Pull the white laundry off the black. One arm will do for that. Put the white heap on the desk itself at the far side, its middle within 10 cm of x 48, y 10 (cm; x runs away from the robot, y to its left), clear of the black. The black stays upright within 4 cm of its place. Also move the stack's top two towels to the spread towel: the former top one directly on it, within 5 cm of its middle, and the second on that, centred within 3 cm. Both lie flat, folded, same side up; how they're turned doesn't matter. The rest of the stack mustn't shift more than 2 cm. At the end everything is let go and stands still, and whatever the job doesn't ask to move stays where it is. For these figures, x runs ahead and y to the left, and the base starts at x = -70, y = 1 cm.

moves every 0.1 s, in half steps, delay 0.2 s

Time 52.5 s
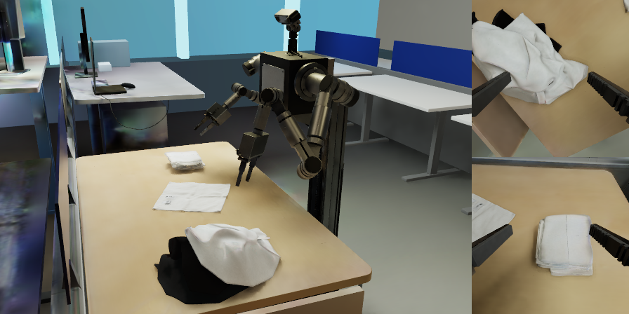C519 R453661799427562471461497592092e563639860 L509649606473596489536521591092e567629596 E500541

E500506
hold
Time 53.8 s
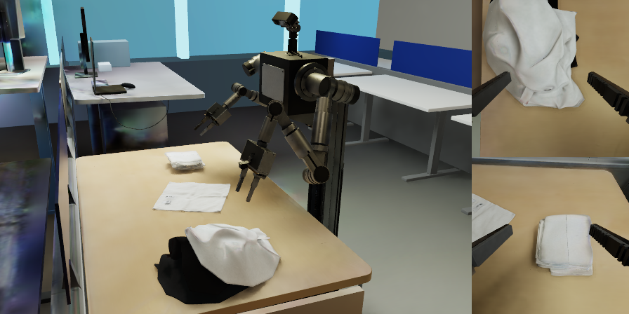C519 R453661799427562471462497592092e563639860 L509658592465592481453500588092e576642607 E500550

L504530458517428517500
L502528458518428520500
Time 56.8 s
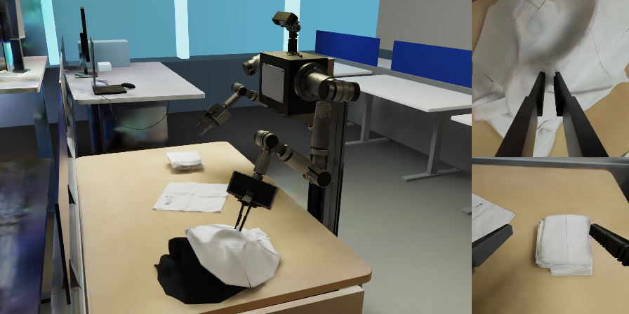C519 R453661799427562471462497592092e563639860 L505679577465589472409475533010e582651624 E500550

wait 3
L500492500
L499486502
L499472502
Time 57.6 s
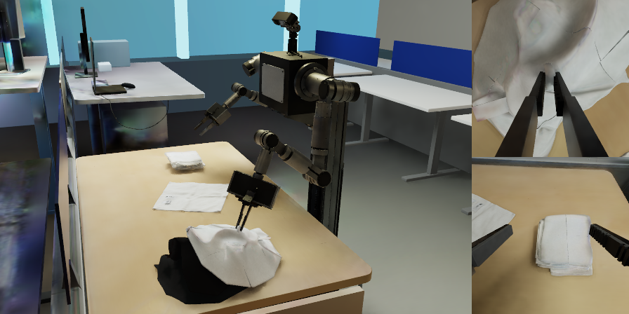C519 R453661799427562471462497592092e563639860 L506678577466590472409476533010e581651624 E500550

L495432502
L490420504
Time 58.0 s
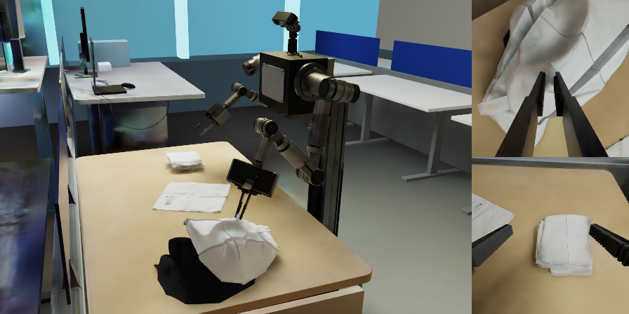C519 R453661799427562471462497592092e563639860 L505667578466590472409476533010e573647620 E500550

L475406514496504500492
L467402519496508500492
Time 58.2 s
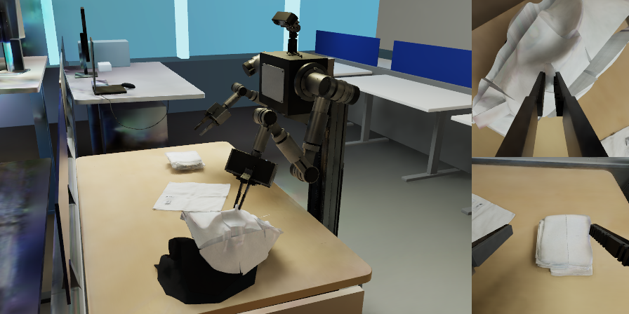C519 R453661799427562471462497592092e563639860 L503656579466590472409477534010e565642616 E500550

L458400524496510500492
L444416533494514500492
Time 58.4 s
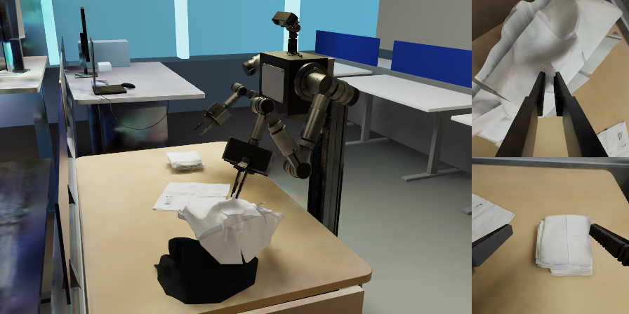C519 R453661799427562471462497592092e563639860 L501648580466590471409477536010e559638614 E500550

L434432541493518501492
L425454548494524504492
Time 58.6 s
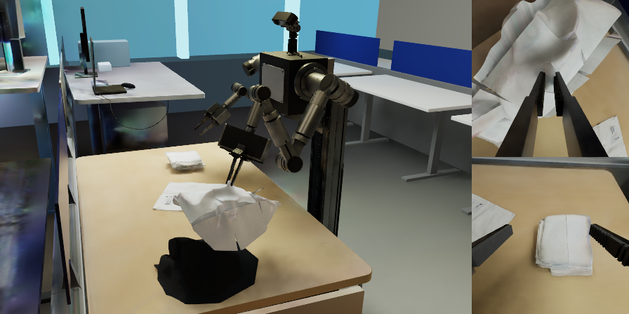C519 R453661799427562471461497592092e563639860 L495636584464589471412478542010e550630613 E500550

L419470552493528506492
L412488558493532508492
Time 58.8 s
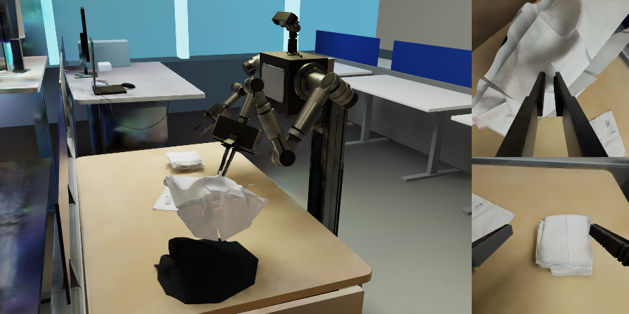C519 R453661799427562471462497592092e563639860 L487631589461588472416478549010e545626614 E500550

L406498562493534508492
L404504563493534508492
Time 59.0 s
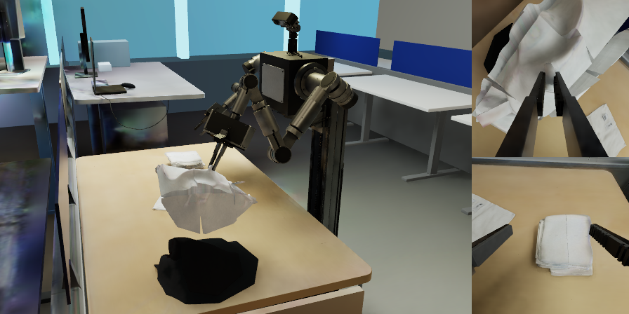C519 R453661799427562471462497592092e563639860 L480630593457586474421478557010e543625615 E500550

L404504563492536510492
L404504563493536508492
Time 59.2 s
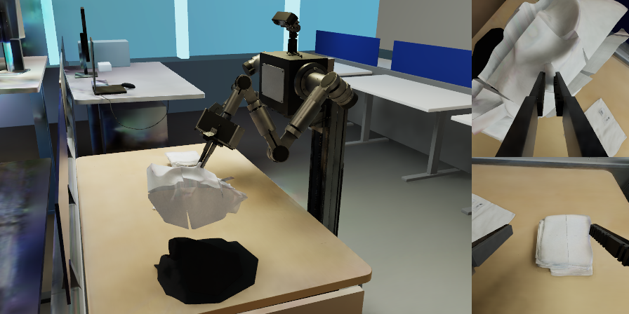C519 R453661799427562471461497592092e563639860 L468631602451584478432478570009e541625617 E500550

L403504565494534509492
L405502565494534509492
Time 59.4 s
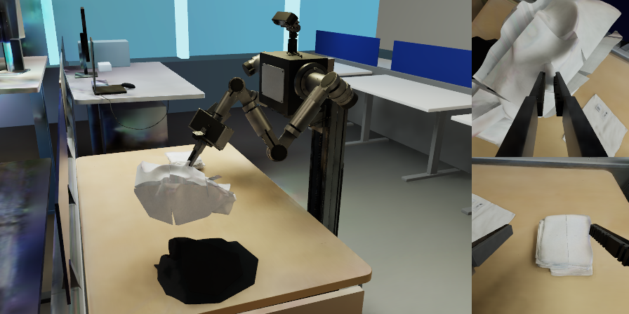C519 R453661799427562471461497592092e563639860 L457631608445582483443478579009e540624619 E500550

L406504564493534508492
L408508558493534508492
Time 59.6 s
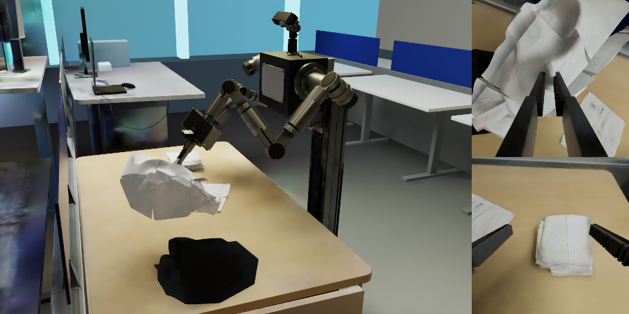C519 R453661799427562471461497592092e563639860 L447633615441580489454479586009e538623620 E500550

L411514555494532509492
L416526548494526509492
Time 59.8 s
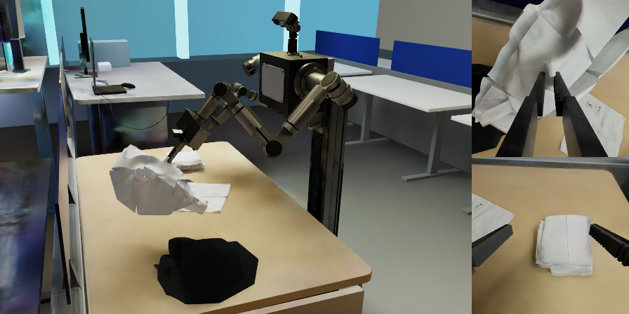C519 R453661799427562471461497592092e563639860 L437633622438578494466480592009e536621621 E500550

L423536542495524507492
L432552529499518504492
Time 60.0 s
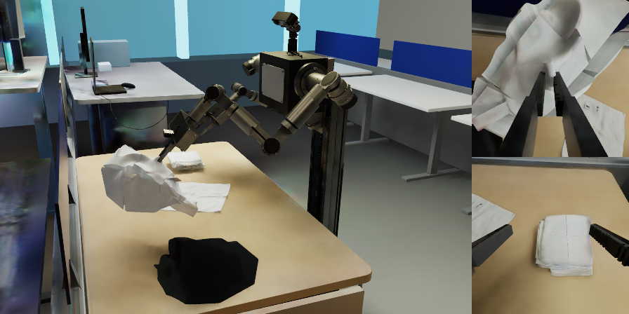C519 R453661799427562471461497592092e563639860 L428636627435576499476481595009e534619622 E500550

L441566519500512504492
L450584506501508503492
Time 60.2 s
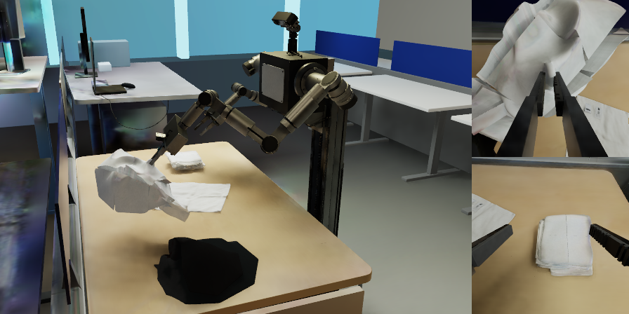C519 R453661799427562471461497592092e563639860 L423640630434575502482482597009e533619623 E500550

L458598498504504501492
L469592496
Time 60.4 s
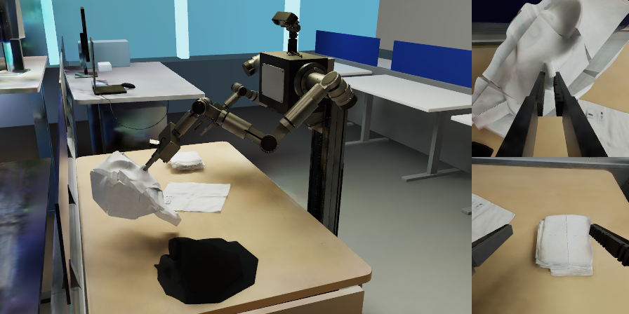C519 R453661799427562471461497592092e563639860 L415650631433574505487482597009e533618625 E500550

L480584496
L492574499
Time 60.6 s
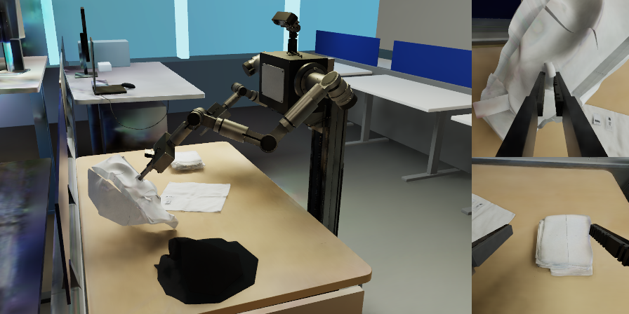C519 R453661799427562471462497592092e563639860 L411659631432573507488480597009e533619626 E500550

L497562501
L498556499
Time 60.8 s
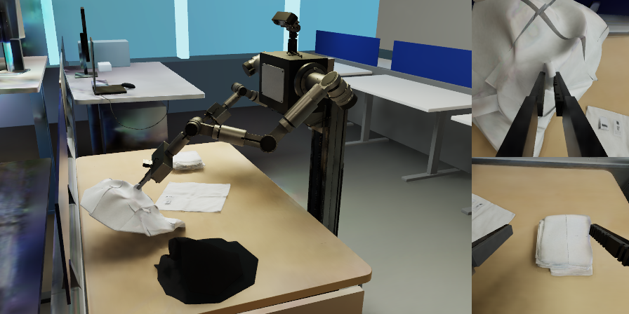C519 R453661799427562471462497592092e563639860 L411667630433574507488480597009e533620627 E500550

L500552500
L499538502
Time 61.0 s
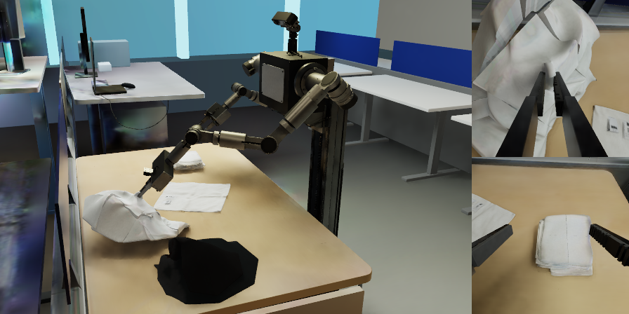C519 R453661799427562471462497592092e563639860 L411675630433574507488480597009e533621628 E500550

L499524502
L500510500
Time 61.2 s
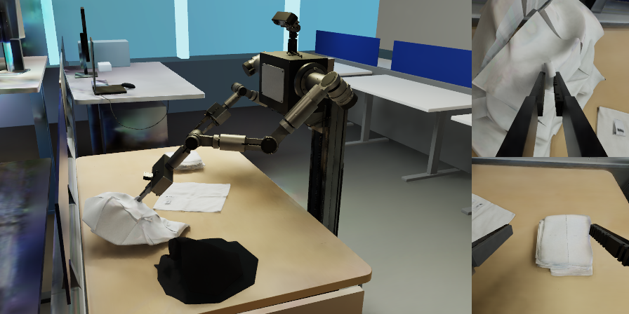C519 R453661799427562471462497592092e563639860 L410678630433574507488480597009e533622629 E500550

hold
hold
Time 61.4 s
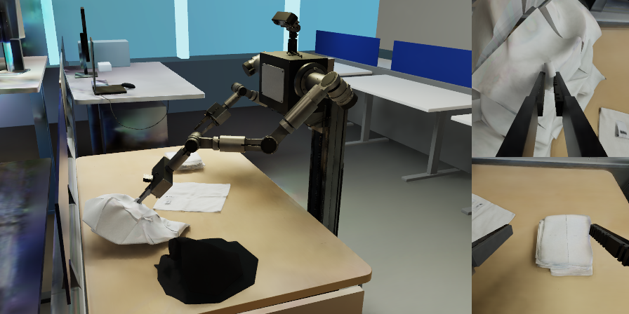C519 R453661799427562471462497592092e563639860 L410679631432573507488480597009e533622630 E500550

hold
R492510493504502491460 L500498500500500500525
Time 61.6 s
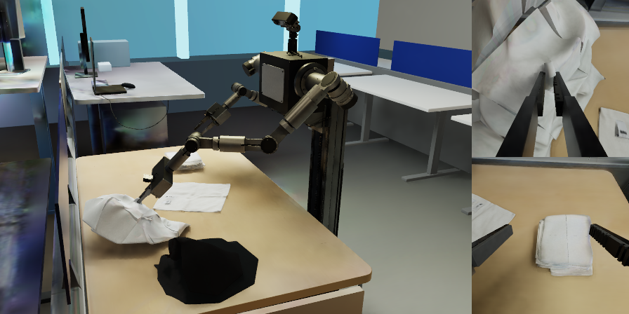C519 R453661799427562471462497592092e563639860 L410679631432573507489480597009e533622630 E500550

R484522485507502483460 L500496500500502500525
R470530477511504477460 L509480499500502500518
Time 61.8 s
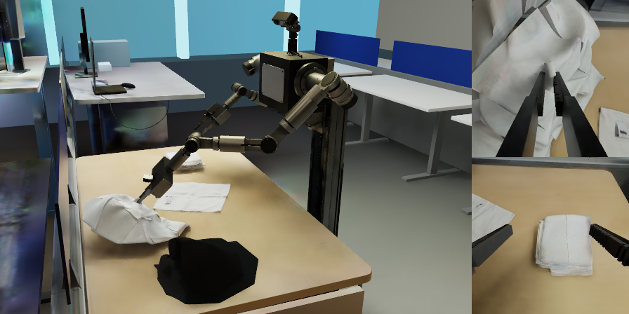C519 R453662799429564472462498592082e559642858 L410679631432573507488480597015e533622630 E500550

R465538473514506469463 L520462499500500500505
R461534469514506469477 L535444494
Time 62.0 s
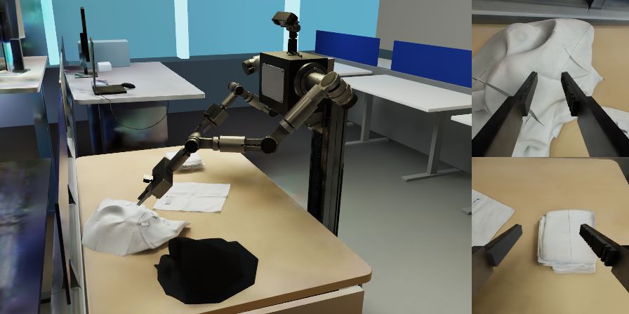C519 R450666797434572476463497593056e547649850 L411679631433574508489480597033e534623629 E500550

R461536467514506469490 L547432491
R463538468513506468500 L561438483500500494500
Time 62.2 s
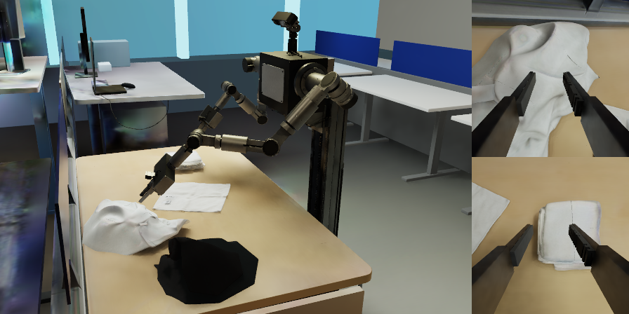C519 R447669795441578480464497593040e535654842 L413675631433574508489480597033e536624628 E500550

R462538470513506468500 L572448477500502489500
R466534471514504471500 L584454469500502485500
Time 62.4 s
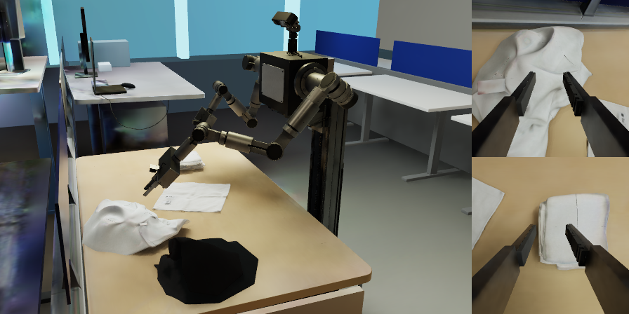C519 R444674791451586486466496594035e521656833 L419668630434575507489480597033e539627625 E500550

R470532473514504471500 L590458463498502482500
R478522480510504480500 L591460461498504482500
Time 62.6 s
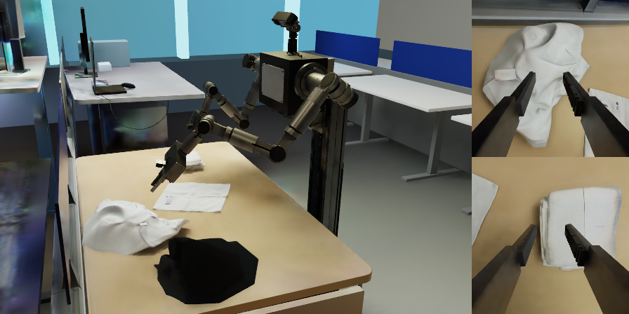C519 R440679789461592491468495594034e511655826 L427663627437578508488481597033e541627621 E500550

R484512487504502489500 L593460462500504483500
R493506495 L588462462500502483500
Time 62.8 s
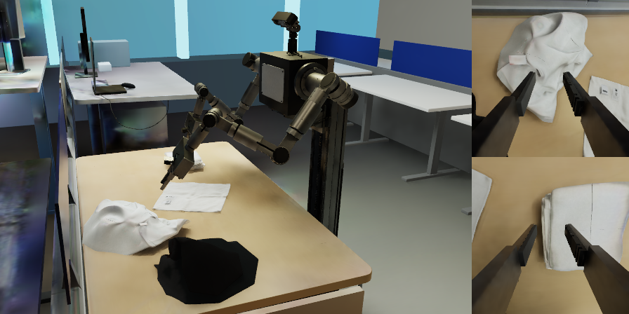C519 R437682786470595496468494595034e503653820 L437659623443582508488482598033e544627616 E500550

L583464464500502483500
L559474476498502488500
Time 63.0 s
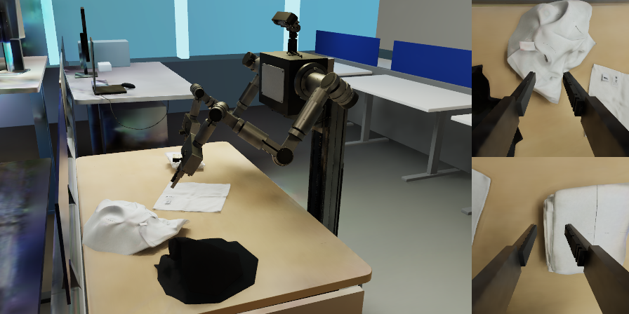C519 R436684784474596497468494595033e500652818 L450655618450586509488483598033e546625611 E500550

L535482484499502493500
L516490493
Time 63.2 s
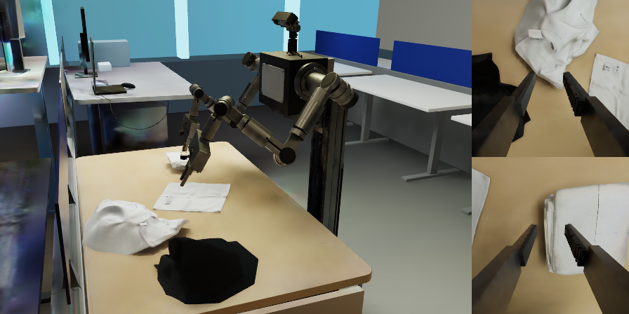C519 R436684784474596497468494595033e500652818 L455652615454588509487484598033e547624609 E500550

L504496500
hold
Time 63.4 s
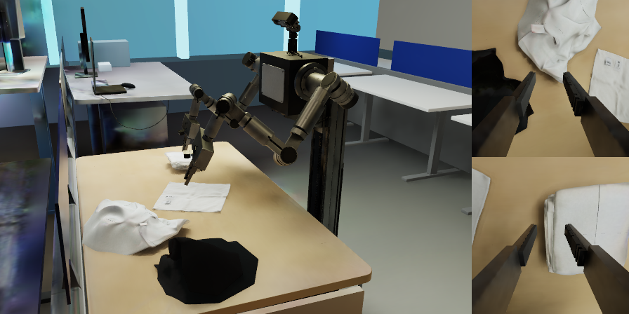C519 R436684784474596497468494595033e500652818 L459651613456589509487484598033e548623607 E500550

hold
R497510501
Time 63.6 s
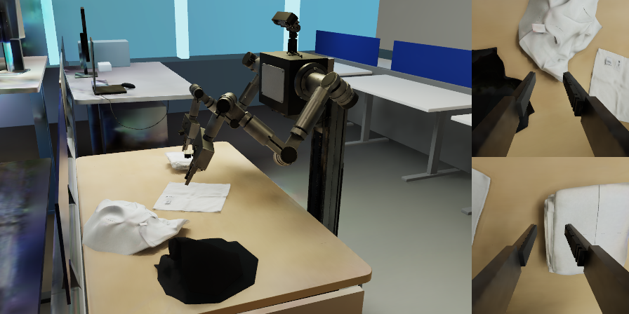C519 R436684784474596497468494595033e500652818 L459651614456589509487484598033e548623607 E500550

R494522500
R490540503
R486552503502502501500
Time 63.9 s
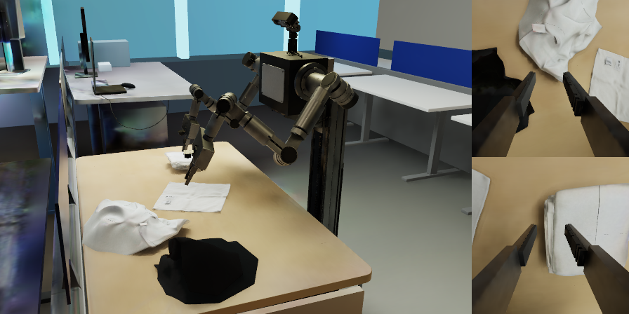C519 R435685784473596497468494595033e501652818 L459651614456589509488484598033e548623607 E500550

R492544503
R497530501
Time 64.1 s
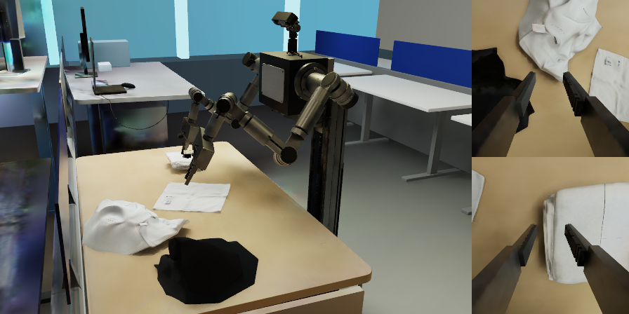C519 R434691784473596497468494595033e503653819 L459651614456589509488484598033e548623607 E500550

R500520500
R500516500
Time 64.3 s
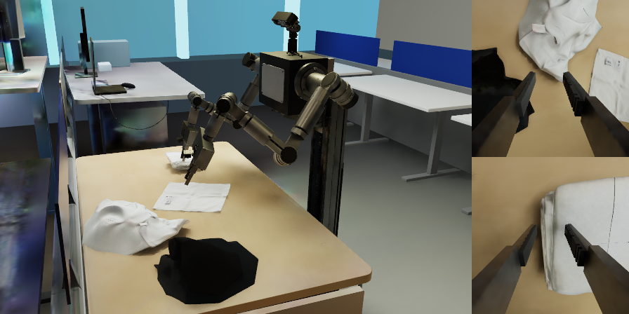C519 R433694785473596498469493595033e504653819 L459651614456589509488484598033e548623607 E500550

R500508500
hold
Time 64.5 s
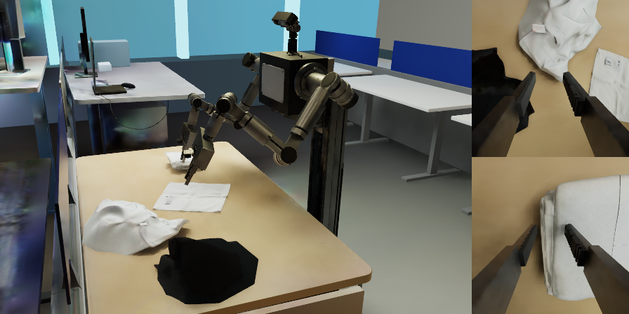C519 R433696785473596498469493595033e505653820 L459651614456589509488484598033e548623607 E500550

hold
hold
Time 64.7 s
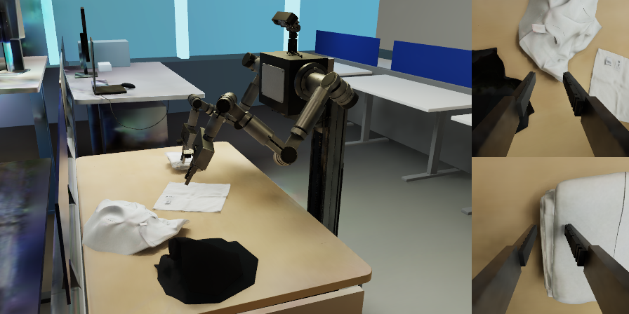C519 R433696785473596498469493595033e505654820 L459651614456589509488484598033e548623607 E500550

R500500500500500500466
R500500500500500500466
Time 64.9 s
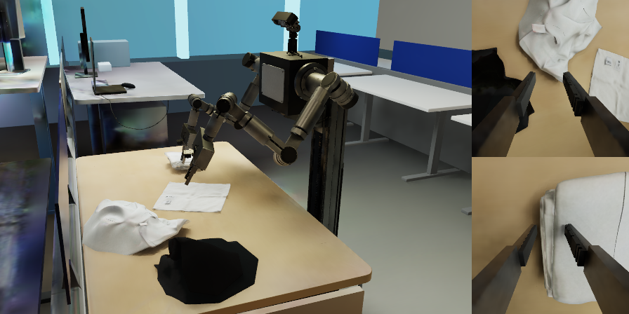C519 R433696785473596498469493595033e505654820 L459651614456589509488484598033e548623607 E500550

R500498500500500500477
R500498500500500500490
